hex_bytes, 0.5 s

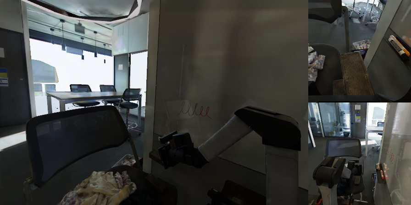R 85 404 605, -45 40 80, 80 -21 56, 53. Camera 537, 1 15 99, 100 -5 0

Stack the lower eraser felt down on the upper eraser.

5F165B9047E78117DBD24
